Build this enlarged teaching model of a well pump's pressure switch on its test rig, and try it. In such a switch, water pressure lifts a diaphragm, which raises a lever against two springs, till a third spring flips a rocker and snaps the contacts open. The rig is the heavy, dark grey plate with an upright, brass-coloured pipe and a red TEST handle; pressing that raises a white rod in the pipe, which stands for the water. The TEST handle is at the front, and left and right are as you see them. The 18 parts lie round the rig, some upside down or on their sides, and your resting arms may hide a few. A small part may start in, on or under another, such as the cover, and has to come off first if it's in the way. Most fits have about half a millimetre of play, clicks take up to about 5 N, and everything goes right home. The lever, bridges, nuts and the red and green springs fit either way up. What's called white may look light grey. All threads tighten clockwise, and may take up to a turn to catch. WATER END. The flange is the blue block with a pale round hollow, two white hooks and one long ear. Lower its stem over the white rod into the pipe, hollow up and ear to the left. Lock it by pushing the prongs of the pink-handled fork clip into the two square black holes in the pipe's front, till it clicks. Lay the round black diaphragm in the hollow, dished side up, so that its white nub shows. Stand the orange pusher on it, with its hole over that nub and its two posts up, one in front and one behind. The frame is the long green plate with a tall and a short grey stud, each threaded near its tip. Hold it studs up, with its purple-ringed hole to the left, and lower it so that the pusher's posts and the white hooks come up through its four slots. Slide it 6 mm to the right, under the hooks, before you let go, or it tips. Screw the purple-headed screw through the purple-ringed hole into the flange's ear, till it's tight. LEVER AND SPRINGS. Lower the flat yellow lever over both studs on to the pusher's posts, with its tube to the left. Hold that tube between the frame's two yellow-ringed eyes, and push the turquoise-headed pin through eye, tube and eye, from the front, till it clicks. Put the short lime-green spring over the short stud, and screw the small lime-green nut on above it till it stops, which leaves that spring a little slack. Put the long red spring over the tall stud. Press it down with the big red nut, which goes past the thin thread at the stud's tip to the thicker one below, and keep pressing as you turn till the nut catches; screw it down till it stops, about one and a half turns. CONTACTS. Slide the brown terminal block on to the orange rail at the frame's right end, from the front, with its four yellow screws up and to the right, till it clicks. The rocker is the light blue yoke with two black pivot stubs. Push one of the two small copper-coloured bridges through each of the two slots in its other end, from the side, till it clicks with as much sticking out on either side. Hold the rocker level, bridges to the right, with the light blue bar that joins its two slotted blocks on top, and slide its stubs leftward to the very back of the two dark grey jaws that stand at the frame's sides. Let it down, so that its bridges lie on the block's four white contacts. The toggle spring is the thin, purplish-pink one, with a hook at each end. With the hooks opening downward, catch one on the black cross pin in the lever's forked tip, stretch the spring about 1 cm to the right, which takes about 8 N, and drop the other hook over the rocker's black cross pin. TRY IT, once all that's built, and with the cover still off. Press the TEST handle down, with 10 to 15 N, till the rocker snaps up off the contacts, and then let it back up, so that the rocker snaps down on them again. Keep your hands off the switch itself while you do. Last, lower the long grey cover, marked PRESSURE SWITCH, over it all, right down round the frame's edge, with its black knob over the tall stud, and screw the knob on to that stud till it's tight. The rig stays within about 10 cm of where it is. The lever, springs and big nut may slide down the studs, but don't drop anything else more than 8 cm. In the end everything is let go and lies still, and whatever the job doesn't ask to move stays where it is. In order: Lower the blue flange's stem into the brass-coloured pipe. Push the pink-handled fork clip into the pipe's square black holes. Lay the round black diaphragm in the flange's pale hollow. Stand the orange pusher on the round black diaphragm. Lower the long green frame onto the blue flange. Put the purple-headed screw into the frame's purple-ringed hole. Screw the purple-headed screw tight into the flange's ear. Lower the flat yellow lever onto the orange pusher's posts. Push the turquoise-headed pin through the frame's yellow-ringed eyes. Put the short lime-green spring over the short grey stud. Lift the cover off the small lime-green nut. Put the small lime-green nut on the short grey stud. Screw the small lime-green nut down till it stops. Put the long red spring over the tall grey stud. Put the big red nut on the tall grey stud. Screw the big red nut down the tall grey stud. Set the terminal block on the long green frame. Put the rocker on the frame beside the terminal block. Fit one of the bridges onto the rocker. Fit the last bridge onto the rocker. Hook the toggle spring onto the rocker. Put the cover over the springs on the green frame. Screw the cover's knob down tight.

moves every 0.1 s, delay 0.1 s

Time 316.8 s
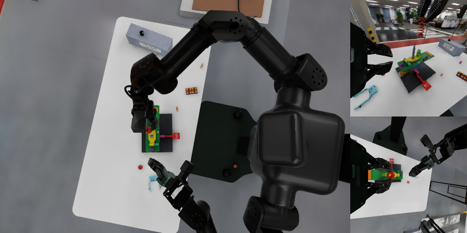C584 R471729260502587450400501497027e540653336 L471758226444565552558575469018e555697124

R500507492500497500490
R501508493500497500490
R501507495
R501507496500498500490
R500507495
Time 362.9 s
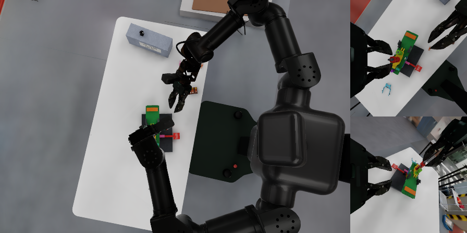C584 R498770288469565430446549569034e579682371 L470755253499600499557500418033e506679177

L505501503501459499500
L504501503500458500500
L504500504500458500500
L503500503500458500500
L501501502500477500500
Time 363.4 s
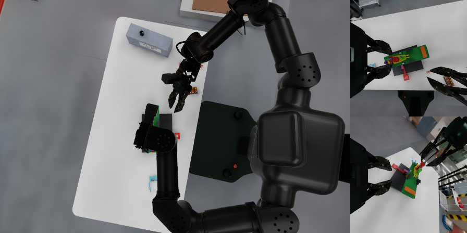C584 R498770288469565430446549569034e579682371 L471755253499600499599501485033e506683187

L501501503501496500500
hold
hold
hold
hold
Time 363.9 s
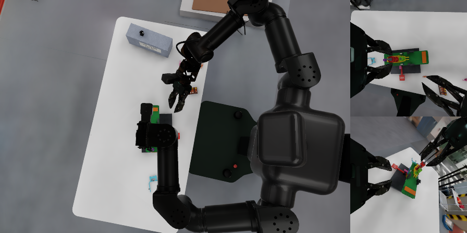C584 R498770288469565430446549569034e579682371 L471755254500600499600500497033e506684191

L500500500500500500467
L500500500500500500467
L500500500500500500476
L500500500500500500477
L500500500500500500477
hold
L500500500500519500490
L500500500500537500490
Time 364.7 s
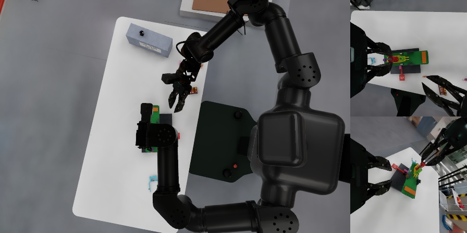C584 R498770288469565430446549569034e579682371 L471755254500600500600500491024e506684190

L500500498499543500490
L500500498499543500490
L499500498499543500490
L499500499500542500490
L499501499500530500490
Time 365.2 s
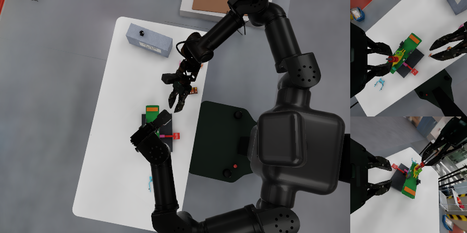C584 R498770288469565430446549569034e579682371 L471755254500600500563500422024e506681178

L498502499500519500490
L498502499500528501490
L499501499500539501490e498492506
L500500500500500500490
L500500500500500500490
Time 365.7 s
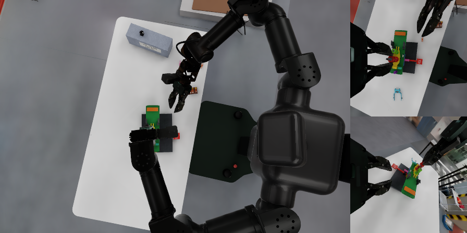C584 R498770288469565430446549569034e579682371 L471755254499600500519501402024e506679177

L503500500500510500490
L499500500500503500490
hold
hold
R500500500500500500518 L500500500500500500514
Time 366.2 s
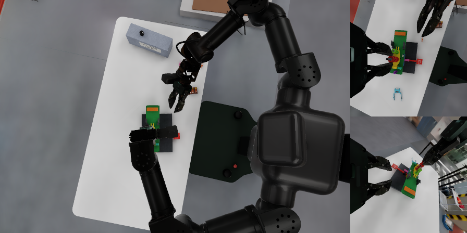C584 R498770288469565430446549569034e579682371 L471755254499600500515501401024e506678177

R500500500500500500518 L500500500500500500507
R500500500500500500514 L500500500500500500505
R500500500500500500505
hold
hold
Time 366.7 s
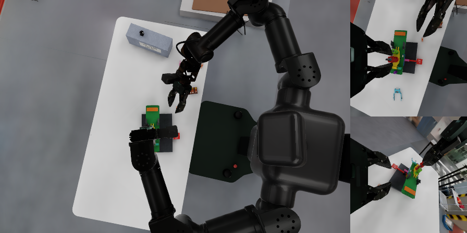C584 R498770288469565430446549569052e579682371 L471755254499600501515501401030e506678177

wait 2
R506497506505503499500 L500485500
R511493512510506497500 L500470500501501501500
R510490508508505498500 L498470501
R510491510507504499500 L499471499502501504500
R517495516508505497500 L501467499502501506500
R518495518509506497500 L500462499503501508500
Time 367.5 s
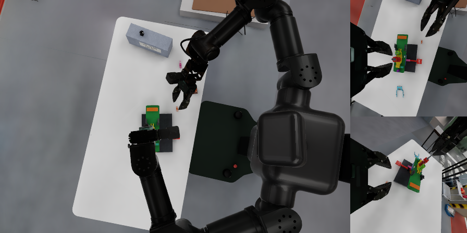C584 R504769295467576444456540580052e585679374 L472743254496600502514503401030e507673174

R510496509505503499500 L500477500502501505500
R511498510505502500500 L501477499502502505500
R518501519508505498500 L502469498503502508500e506481486
R523501521508506497500 L501461498504502510500e507478483
R513501511505503499500 L501477498502501506500
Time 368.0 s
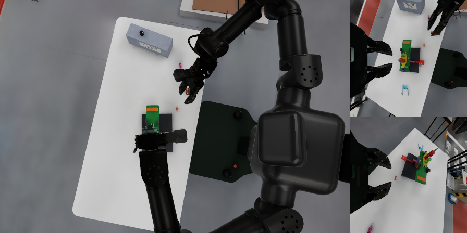C584 R512768304465584458465529589052e593677376 L472727254484598507510509401030e509666167

R514505512505503499500 L501479498503501507500
R520511519508505498500 L503472497504502510500
R524513521509506497500 L504468497505503511500
R523517517509506497500 L504475497504503511500
R521523516509506497500 L504480496504502512500
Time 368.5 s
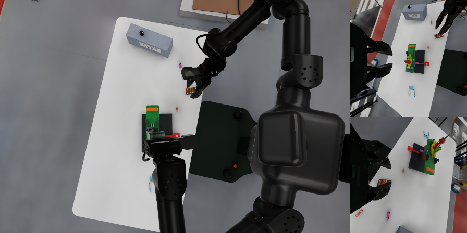C584 R520773314464590475474516595052e600677376 L473715252469594514505516401030e513661160

R520524514508505497500 L505482497504502512500
R516528512507505498500 L506488496504503511500
R513533509508505498500 L506494496505503512500
R513534506508505497500 L506497496504502511500
R508519502503502498500 L509508495504503512500
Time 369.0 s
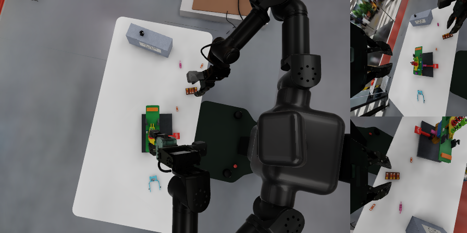C584 R527787321465593493485502599052e600680376 L475707250449583522497524403030e518662150

R504507500 L509515494505503515500
L512530492504503515500
L512537494504503515500
L511530495501502507500
L510532496501501504500
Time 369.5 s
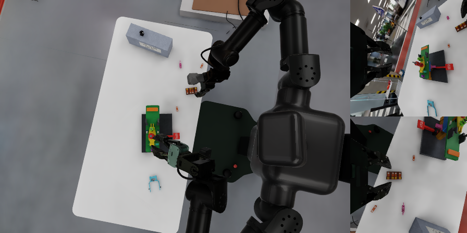C584 R529790322466594494486501599052e598681376 L477716248429563531485529405030e523672142

L503531497503501509500
L509542496501502506500
L507528497
L504523497500500502500
L500519499501500504500e504520500
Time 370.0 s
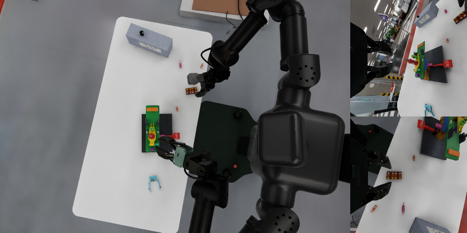C584 R529790322466594495486501599052e598681376 L479729247422553534480530407030e525682141

L502524498500500502500
L501517498501500502500
L502514499501500501500
L501512498500500501500
L501510499500500502500
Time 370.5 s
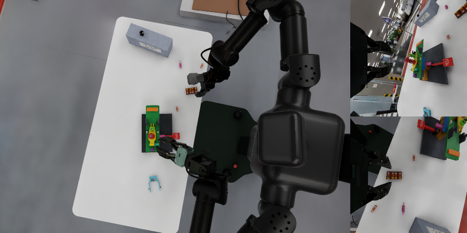C584 R529790322466594495486501599052e598681376 L480736247420548535478531407030e526689141

L500510499
L501511499500500501500
L500509499
L501507499
L500502499
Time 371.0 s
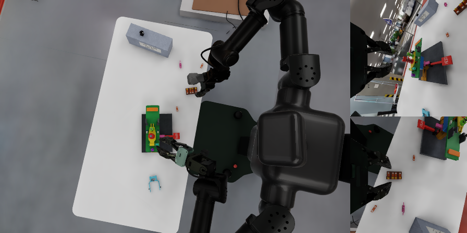C584 R529790322466594495486501599052e598681376 L480740247419546536476530408030e526692141

hold
hold
R497507499
R495512499
R496512499
R496510500501501500500
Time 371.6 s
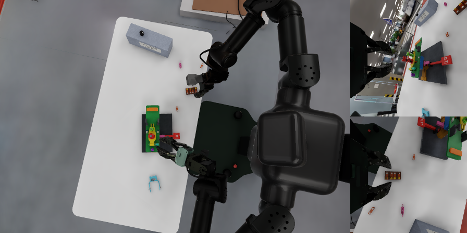C584 R528793321466594494485501599052e596682375 L480740246419546536476530408030e527692141

R497507500
R498506500
R498507500
R498507500
R498507500
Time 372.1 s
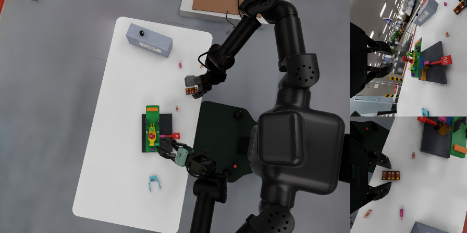C584 R526797321466594496486500599052e592684375 L480740246419546536477530408030e527692141

R498505500
R499502500
hold
hold
hold
R499500499500500500460
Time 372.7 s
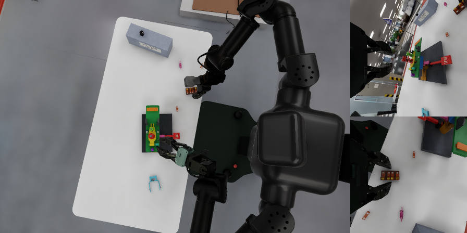C584 R526798321466594496486500599052e591685374 L480740246419546536477530408030e527692141

R499500500500500500460
R500500500500500500460
R501500500500500500466
R501500500500500500466
R501500500500500500466
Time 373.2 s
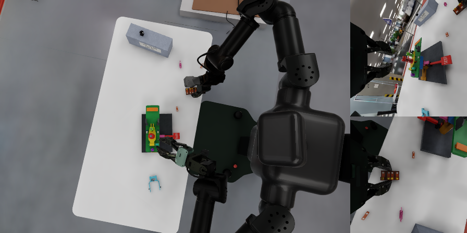C584 R525798321466594495486500599035e590684374 L480740246419546536477530408030e527692141

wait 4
R495486496
R489473491500501500490
R476471483499502502490
R472478478499502502490
R473482478500502501490
R473482480
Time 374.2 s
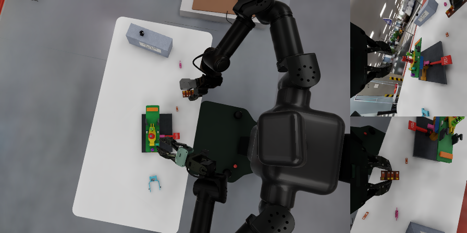C584 R519789314466594496489500599035e585683373 L480740246419546536477530408030e527692141

R472482479500502501490
R472482480
R472482479500502502490
R472482479500503502490
R474483479
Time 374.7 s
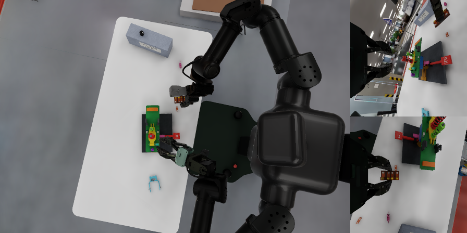C584 R507781303466594498494500600035e571682368 L480740246419546536477530408030e527692141

R473482480500502501490
R474483481
R478485483500502501490
R482488487
R489492492
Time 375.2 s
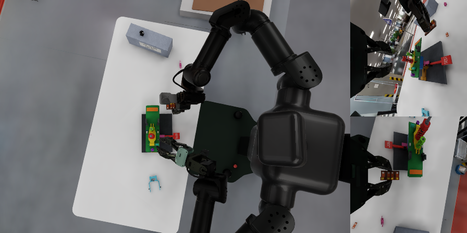C584 R497774294466594500497499600035e560681362 L480740246419546536477530408030e527692141

R489496494
R488500494
R488500493499501501490
R490500494
R493499495
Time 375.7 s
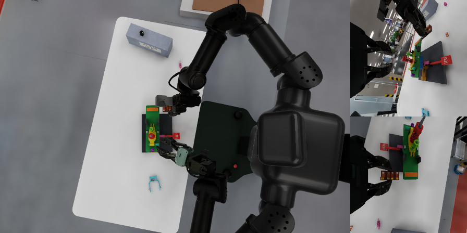C584 R493774292465594500498499600035e556681359 L480740246419546536477530408030e527692141

R493499497
R492499498
R491499498
R492498498
R494497499
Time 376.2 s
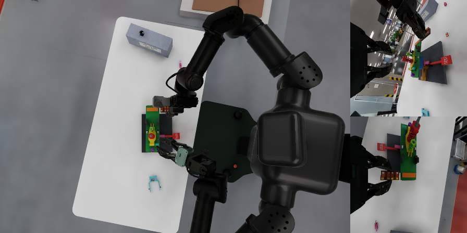C584 R490775291465594500498500600035e554681357 L480740246419546536477530408030e527692141

R496497498
R497498498
R498498498
R498497498
R498497498
R498498499
hold
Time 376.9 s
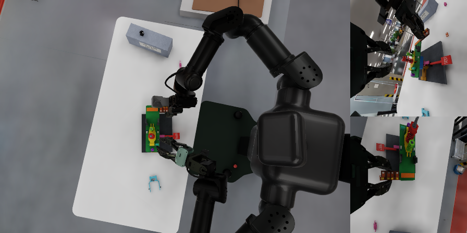C584 R489774290465594499498500600035e554681357 L480740246419546536477530408030e527692141

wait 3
R499501500
R499502500
R498502501
R498501501
R498501501
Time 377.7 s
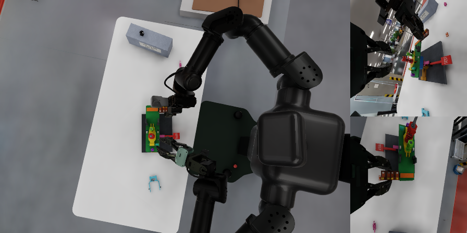C584 R488774290465594499498500600035e553681356 L480740246419546536477530408030e527692141

R497501500
hold
hold
hold
hold
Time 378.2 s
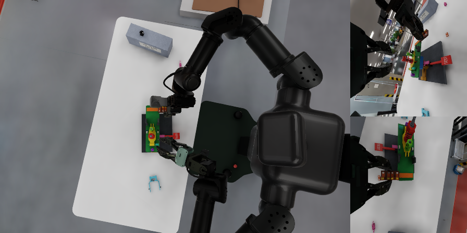C584 R487774290465594499498500600035e553681356 L480740246419546536477530408030e527692141

hold
R499501500501501499490
R497501500
R496500501
R496500501
R495500500
R495500500
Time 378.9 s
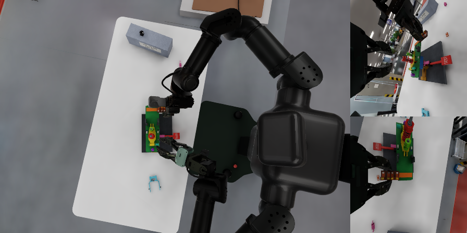C584 R485774291466594500499499600035e551680355 L480740246419546536477530408030e527692141

R495500500
R494500500
R493500500
R495500500
R495500500
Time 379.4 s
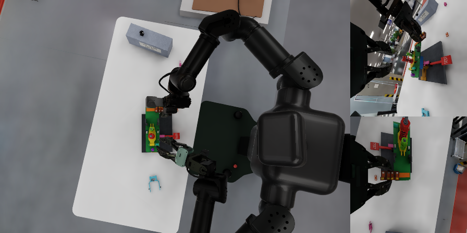C584 R482774291466594500499499600035e550680353 L480740246419546536477530408030e527692141

R494500500
R495500500
R495500500
R494500500
R495500500
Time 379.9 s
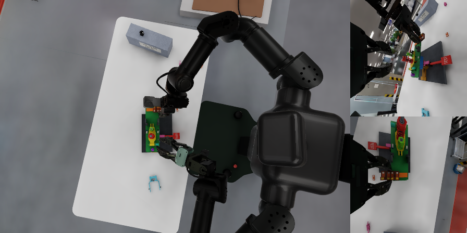C584 R480774291466594500499499600035e549680352 L480740246419546536477530408030e527692141

R495500500
R493500499
R495500500
R495500500
R494500500
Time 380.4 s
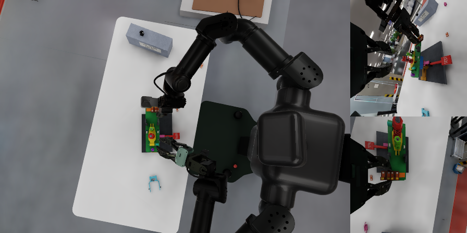C584 R477774291466594500499499600035e547680350 L480740246419546536477530408030e527692141

R494500500
R500500500
R500500500
hold
hold
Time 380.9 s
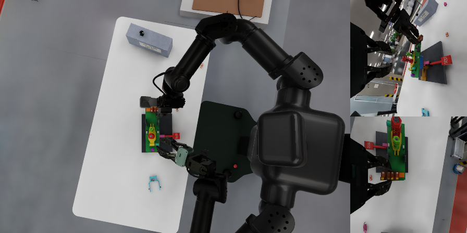C584 R476774291466594500499499600036e547679350 L480740246419546536477530408030e527692141

hold
R499502500500498499490
R498503500
R499502499
R501501499
R501500499
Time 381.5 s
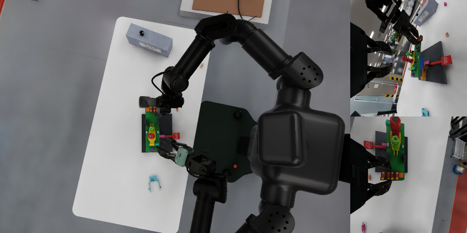C584 R475775291466594500498499600036e546679349 L480740246419546536477530408030e527692141

R500499499
R500499500
R501499501
R501500501
R501501502
R501502502
R501502501
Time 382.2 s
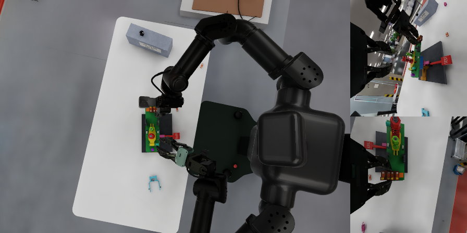C584 R475774291466594500497500600036e546679349 L480740246419546536477530408030e527692141

R500501500
R499501500
hold
hold
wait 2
R500501500499499500490
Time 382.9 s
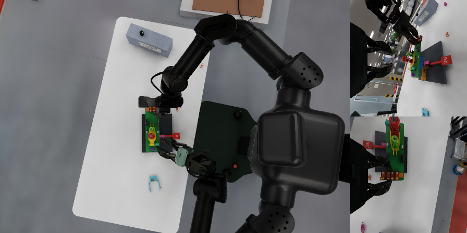C584 R475774291466594500497499600036e546679349 L480740246419546536477530408030e527692141

R499501500
R496500500
R493500500
R495500500
R496500500
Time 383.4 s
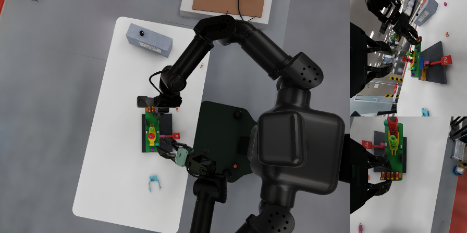C584 R473775291466594499497500600036e545679348 L480740246419546536477530408030e527692141

R495500500
R494500500
R495500500
R496500500
R496500500
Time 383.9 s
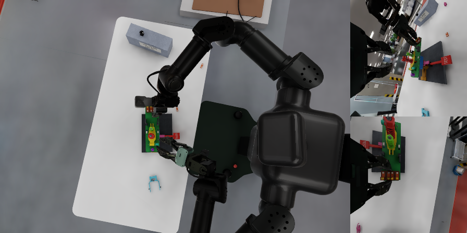C584 R471775291466594499497500600036e544679347 L480740246419546536477530408030e527692141

R496499500
R496499500
R496499500
R495498500
R495498500
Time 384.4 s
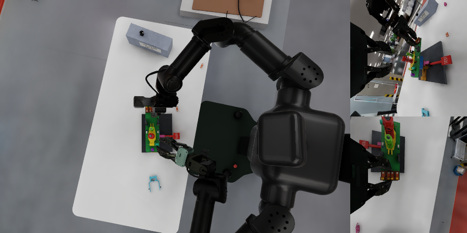C584 R470775290467594499496500600036e544678346 L480740246419546536477530408030e527692141

R500500500500500500490
hold
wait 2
R499500500500500500514 L500500500500500500540
R499500500500500500510 L500500500500500500540
R499500500500500500508 L500500500500500500535
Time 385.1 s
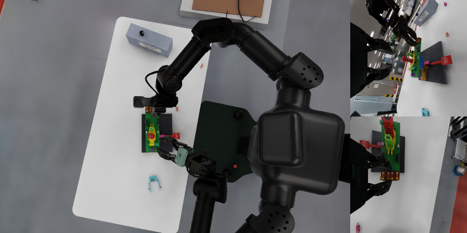C584 R470775290467595499496500600039e543678346 L480740246419546536477530408048e527692141

L500500500500500500517
L500500500500500500507
hold
hold
hold
